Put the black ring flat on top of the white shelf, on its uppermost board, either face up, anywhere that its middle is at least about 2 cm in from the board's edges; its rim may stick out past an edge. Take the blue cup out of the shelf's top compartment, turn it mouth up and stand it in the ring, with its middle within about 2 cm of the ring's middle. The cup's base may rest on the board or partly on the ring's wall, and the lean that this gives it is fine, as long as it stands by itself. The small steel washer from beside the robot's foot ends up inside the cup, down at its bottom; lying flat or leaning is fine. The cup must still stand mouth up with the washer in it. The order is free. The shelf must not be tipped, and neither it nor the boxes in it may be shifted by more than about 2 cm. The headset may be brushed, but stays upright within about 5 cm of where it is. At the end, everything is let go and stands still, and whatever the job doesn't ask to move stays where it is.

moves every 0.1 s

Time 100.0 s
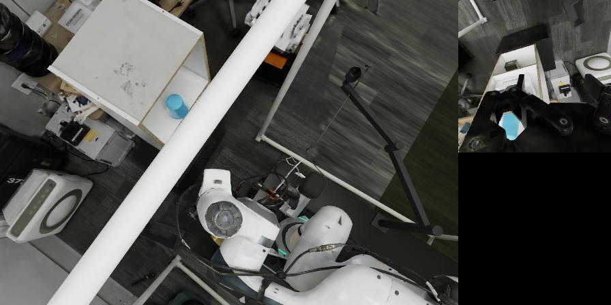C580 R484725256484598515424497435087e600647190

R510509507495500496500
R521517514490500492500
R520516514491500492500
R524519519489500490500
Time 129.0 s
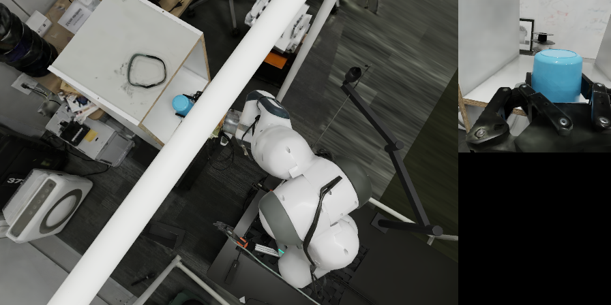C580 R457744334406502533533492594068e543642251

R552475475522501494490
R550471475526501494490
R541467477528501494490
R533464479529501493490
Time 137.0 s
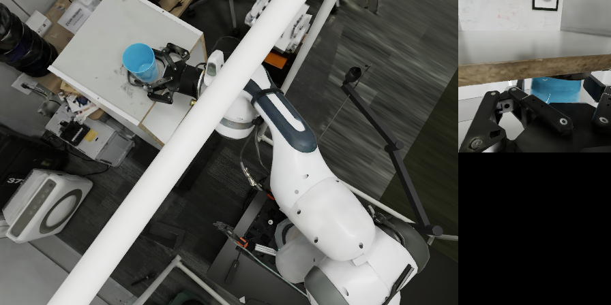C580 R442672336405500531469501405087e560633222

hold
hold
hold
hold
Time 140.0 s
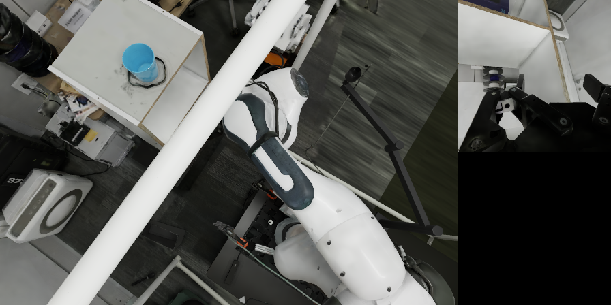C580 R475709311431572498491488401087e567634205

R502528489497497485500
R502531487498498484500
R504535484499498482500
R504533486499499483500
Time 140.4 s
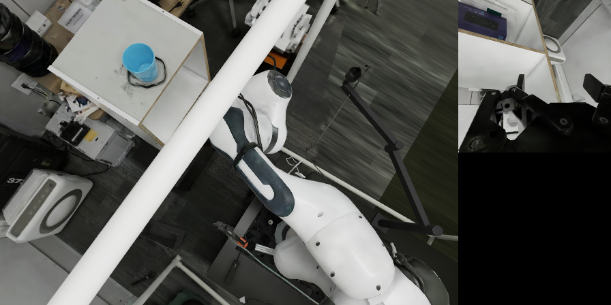C580 R477718306445583494491487401087e565634206

R504536484501499482500
R505539484502500482500
R505536487503500484500
R506538485503501483500
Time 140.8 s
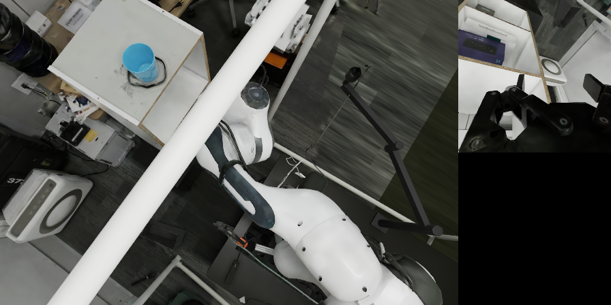C580 R479729300462592494489489401087e562634205

R507539484503501482500
R507535485503501484500
R508536483503501483500
R510537481502501482500
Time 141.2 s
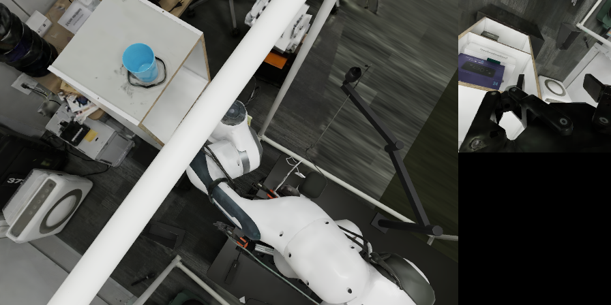C580 R481738295477597495487492401087e560634205

R510534483502501484500
R512534480501501484500
R514535479500501484500
R515533479500502484500
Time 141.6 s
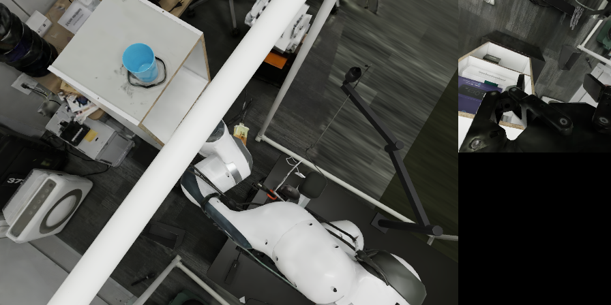C580 R486750287498600496484496401087e557634206

R518532475499502483500
R521531472498502483500
R523530471497503483500
R525528470496503484465
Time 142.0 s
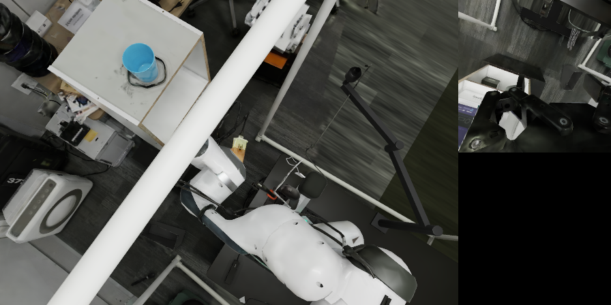C580 R493759279515599495481498402086e555634207

R527527469495504484465
R528526468495504484468
R520519476496503488479
R520519475496503488489
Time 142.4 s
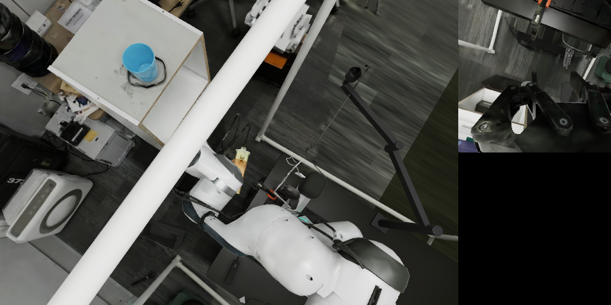C580 R500765271528595491477498403054e553634209

R523519474495503487500
R527522470495504486500
R521518475495503489500
R521519474495503488500
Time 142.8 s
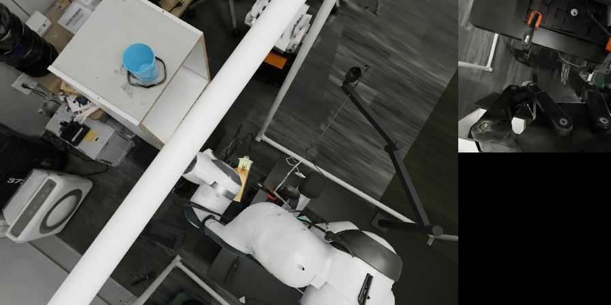C580 R508771263541590486472497404052e551634213

R523519472495503487500
R526522469495503485500
R520518474495503489500
R521519473495503488500
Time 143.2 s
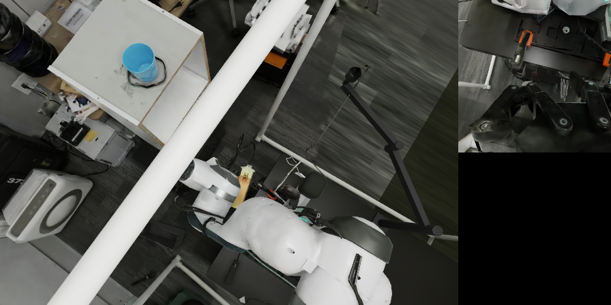C580 R515777256551584481468498405052e549634219

R523520471494504487500
R527522468494504485500
R520519473494503488500
R520520472494503488500
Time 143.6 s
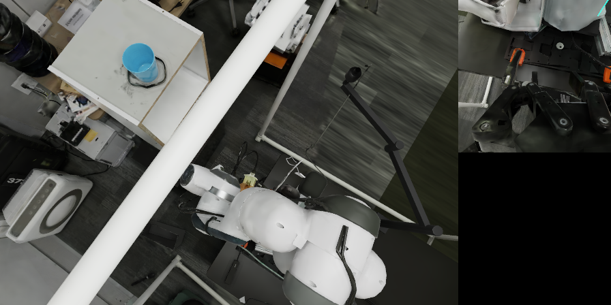C580 R523782248561576476464499407052e546635229

R520519472494504488500
R521518472494504488500
R519517473494503489500
R514513479495502491500
